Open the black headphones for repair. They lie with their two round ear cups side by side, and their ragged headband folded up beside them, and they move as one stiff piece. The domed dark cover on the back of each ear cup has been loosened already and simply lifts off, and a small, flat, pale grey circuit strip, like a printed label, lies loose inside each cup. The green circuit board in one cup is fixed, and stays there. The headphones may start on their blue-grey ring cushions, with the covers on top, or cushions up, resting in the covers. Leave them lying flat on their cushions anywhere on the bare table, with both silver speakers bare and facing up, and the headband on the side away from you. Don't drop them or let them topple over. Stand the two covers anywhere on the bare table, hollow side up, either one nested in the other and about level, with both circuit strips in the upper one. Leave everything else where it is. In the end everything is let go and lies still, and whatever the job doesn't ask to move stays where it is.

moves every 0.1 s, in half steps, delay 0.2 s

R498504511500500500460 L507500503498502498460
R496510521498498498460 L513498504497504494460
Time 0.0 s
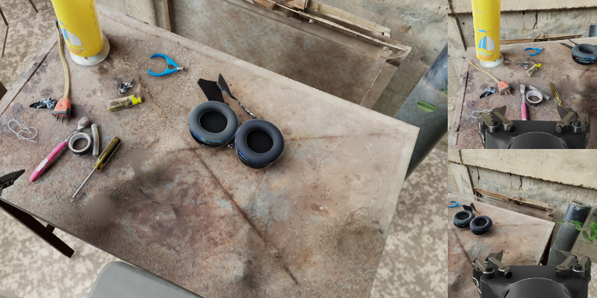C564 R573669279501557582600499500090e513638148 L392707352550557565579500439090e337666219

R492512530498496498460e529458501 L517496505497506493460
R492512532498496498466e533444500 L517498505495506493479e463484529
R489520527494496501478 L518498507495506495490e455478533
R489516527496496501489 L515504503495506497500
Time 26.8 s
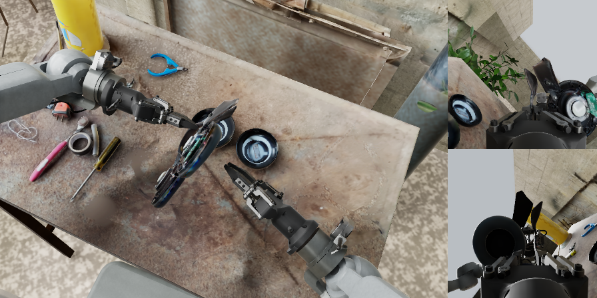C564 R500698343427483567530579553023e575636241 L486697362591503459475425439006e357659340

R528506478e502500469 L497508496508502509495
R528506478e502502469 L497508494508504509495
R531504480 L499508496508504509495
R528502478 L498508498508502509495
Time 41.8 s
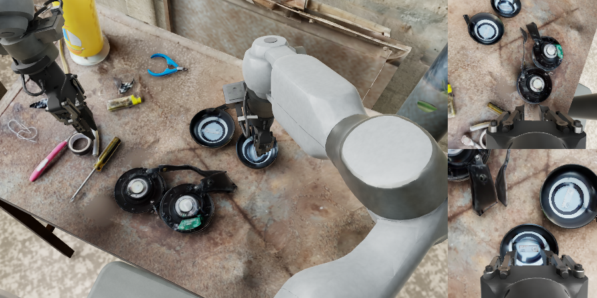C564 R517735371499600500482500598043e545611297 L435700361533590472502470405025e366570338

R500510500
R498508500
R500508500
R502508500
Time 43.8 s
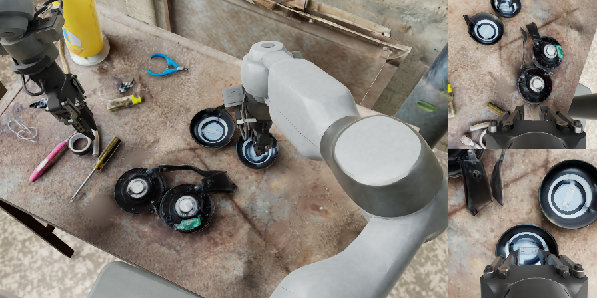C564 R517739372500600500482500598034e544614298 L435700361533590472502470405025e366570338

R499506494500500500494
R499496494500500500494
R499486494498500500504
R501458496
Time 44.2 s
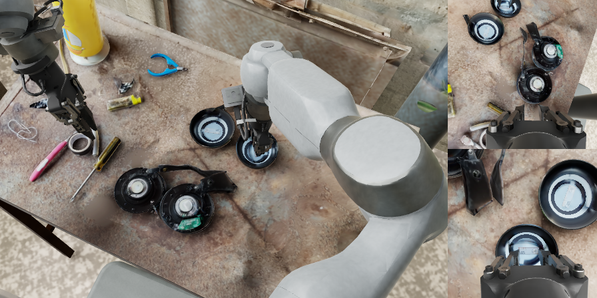C564 R517739372500600500481500598034e544613298 L435700361533590472502470405025e366570338

R503434504
R501450506
R501478506
hold
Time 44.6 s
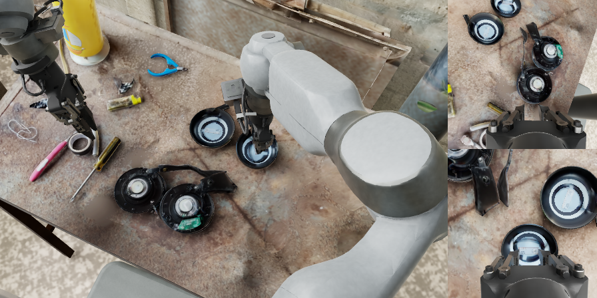C564 R516730371500600499481501598034e545609297 L434700361533590472502470405025e366570338

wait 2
R491498506503502504500
R482498512503502506500
R474500515503500506500
R473502517503500506500
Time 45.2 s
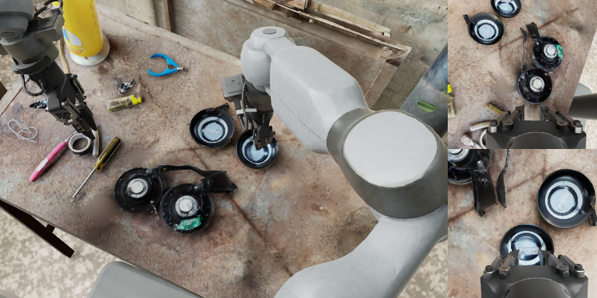C564 R515730372499600500482499598034e545609297 L434700361533590472502470405025e366570338

R467500519503500507500
R469500518503500507500
R471500518503500507500
R480500512
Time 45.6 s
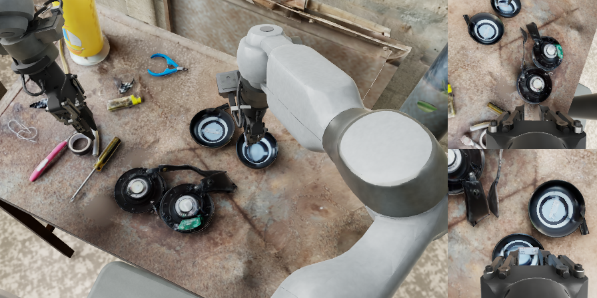C564 R510730375494600502483497598034e544610298 L434700361533590472502470405025e366570338

R480500512503500504500
R474502515505500505500
R469502518505498507500
R468502516503500507500
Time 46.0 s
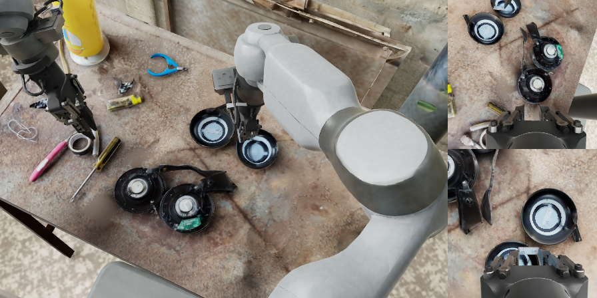C564 R506730378491599505483494598034e544612298 L434700361533590472502470405025e366570338

R468502516504500509500e500522502
R469502518504500509500e500524502
R483502509
R485506509
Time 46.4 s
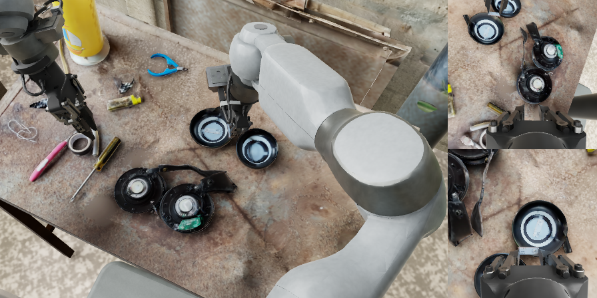C564 R500730381485599507483491598034e543614299 L434700361533590472502470405025e366570338

R480512514
R472516515
R472516515
R472516515
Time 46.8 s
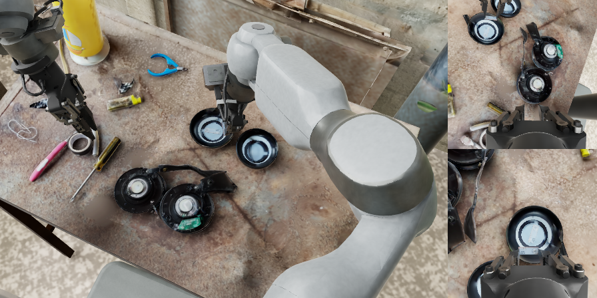C564 R497732383485599507483490598034e541617301 L434700361533590472502470405025e366570338

R480510510
R485516507e494524503
R489524506e496530503
R490520500
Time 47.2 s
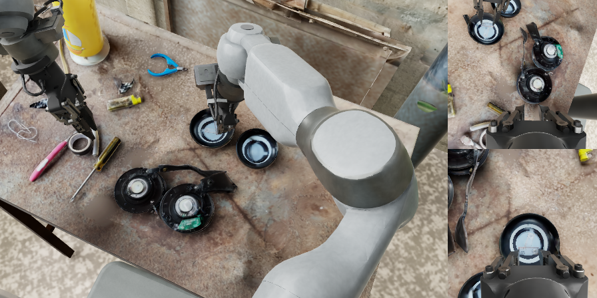C564 R494735385485599508483490598034e539619303 L434700361533590472502470405025e366570338

R494508499500500502514
R497498505502500500512
R498496502502500500509
R498494502
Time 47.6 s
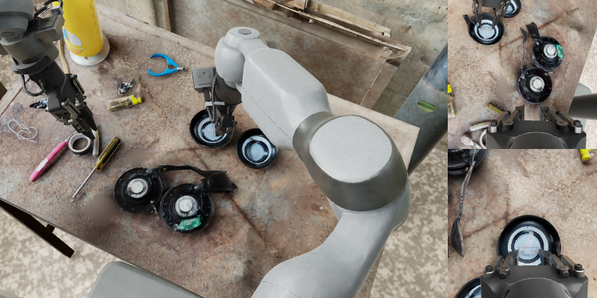C564 R493737385484598507483490598044e539622303 L434700361533590472502470405025e366570338

R507466493502500500488
R515438485502498500494
R515450481510494498488
R511476484516490497488e548486462
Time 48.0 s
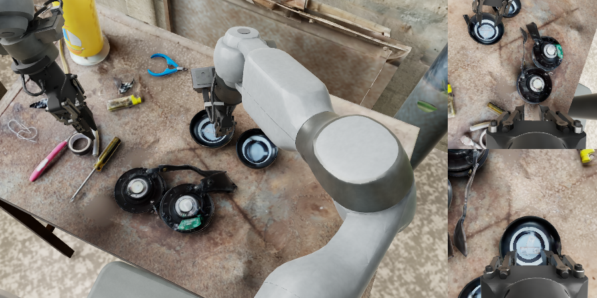C564 R494732383485599508482490598037e541620301 L434700361533590472502470405025e366570338

R507496474514488497488e544496463
R504498479512492500492
R506500480510494498500
R507502482510494498500
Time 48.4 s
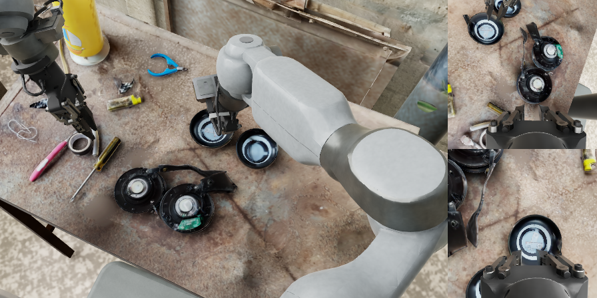C564 R495729380486598517475480595024e548616295 L434700361533590472502470405025e366570338

R505502485508494498500
R505500485506496499500
R506500489506496499500
R504500491506496499500
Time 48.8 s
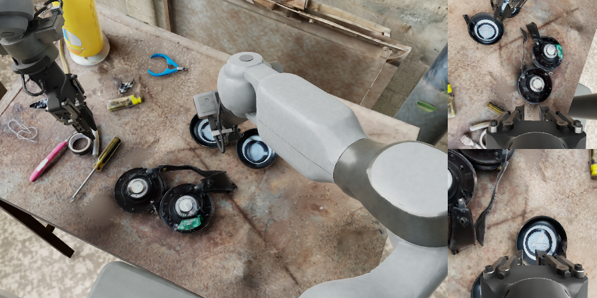C564 R496730377486597522471475592023e552616291 L434700361533590472502470405025e366570338

R505500493
R505500493506498499500
R505500493506496499500
R504502487506496499500
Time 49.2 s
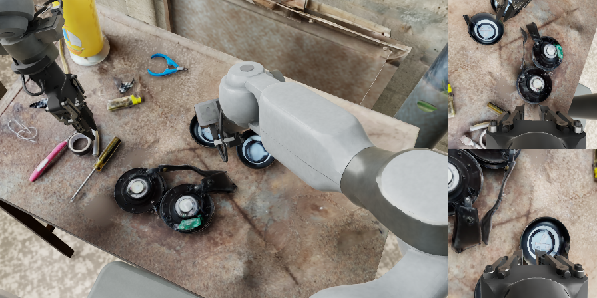C564 R496730375486596525469472591023e555615289 L434700361533590472502470405025e366570338

R504500491506496499500
R504500489504498499500
R505500493506498499500
R503500493506496497500
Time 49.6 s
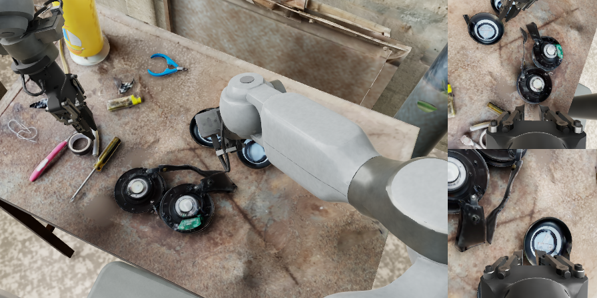C564 R497730373486595528466469589023e557615286 L434700361533590472502470405025e366570338

R504500489504496497500
R502498491506496499500
R503500495
hold
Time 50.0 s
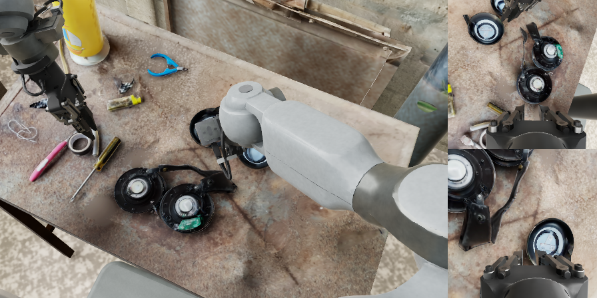C564 R497730372486594531463466587023e558615285 L434700361533590472502470405025e366570338

hold
hold
R499510506
R498522509
R497524507
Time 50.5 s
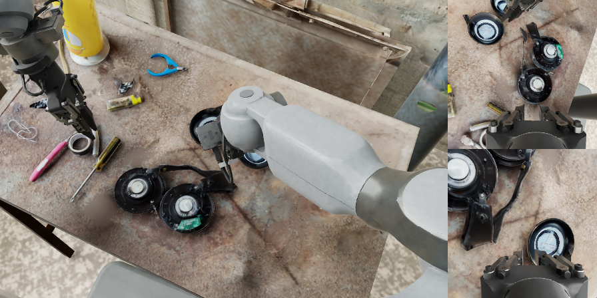C564 R497731372486594532464465586023e558615284 L434700361533590472502470405026e366570338

R495526505
R494524509
R493526507
R494516503498500500477
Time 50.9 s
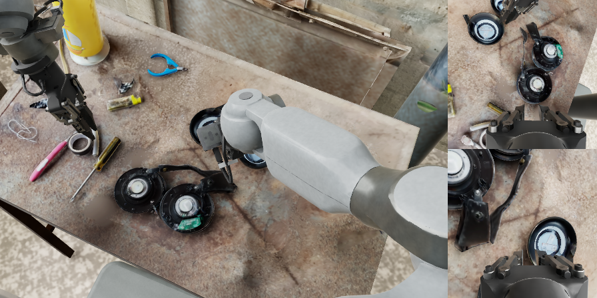C564 R497735373486594532464465587023e557617286 L434700361533590472502470405026e366570338

R496508501498500500477
R496502501500500500487
R496500499
R496500499
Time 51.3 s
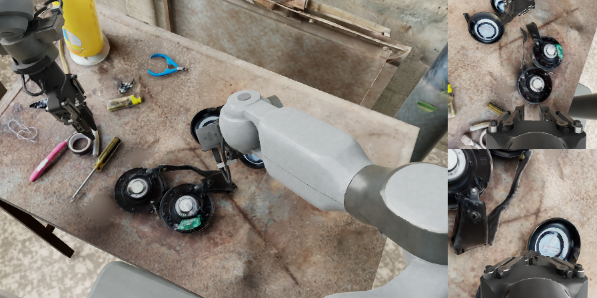C564 R497737374487594532464466587002e556619287 L434700361533590472502470405026e366570338

hold
R498490500
R498480500
R500452502
R503430504
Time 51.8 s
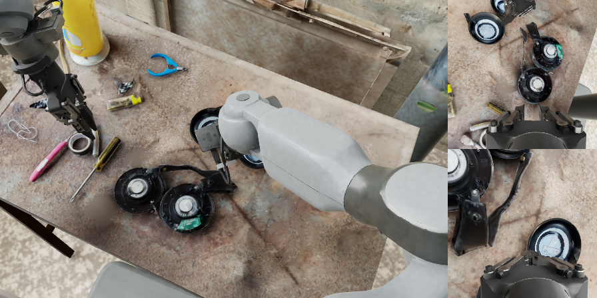C564 R496736373486594531463466587002e556617287 L434700361533590472502470405025e366570338

R503446507
R501476506
hold
hold
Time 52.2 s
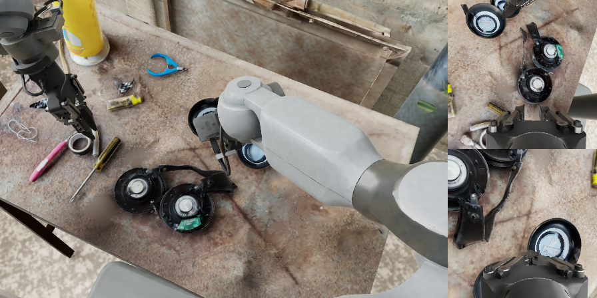C564 R496727374486594532464465587002e558613285 L434700361533590472502470405026e366570338

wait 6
R511500494
R522500488
R530500486
R530502486
R530500486500500498499
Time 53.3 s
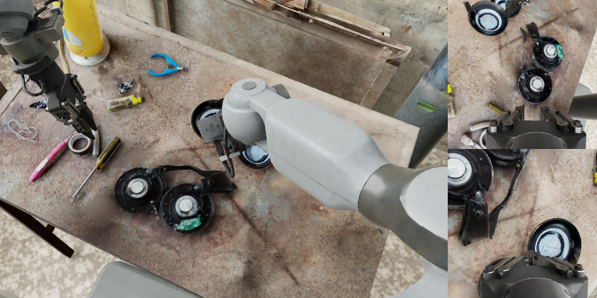C564 R499727372486594531464466587002e559613283 L434700361533590472502470405025e366570338

R528500487
R519500490
R520502490
R524502487
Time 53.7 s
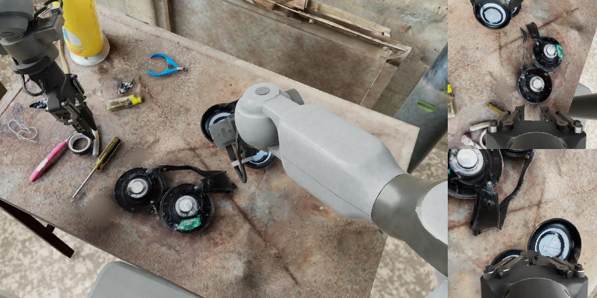C564 R504727370487594531464466587002e562612279 L434700361533590472502470405025e366570338

R530502484
R530500484500500498499
R530500486
R528500487
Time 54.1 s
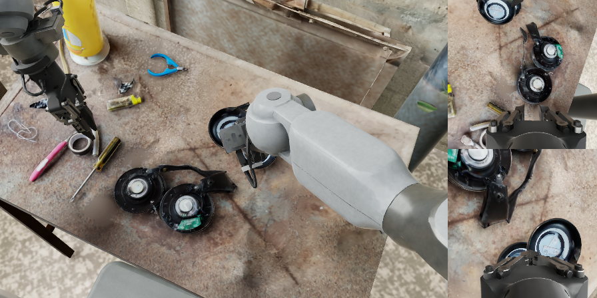C564 R509727367488594531464466587002e564612276 L434700361533590472502470405025e366570338

R522502490
R520502488
R524502487500500498499
R528502485
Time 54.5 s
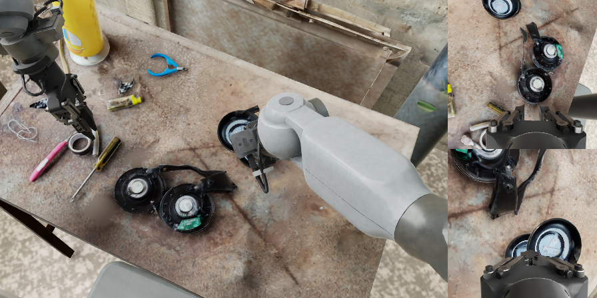C564 R513727365488594531463467587002e566611272 L434700361533590472502470405025e366570338

R528502485
R530502484500500498499
R530502484
R520514488
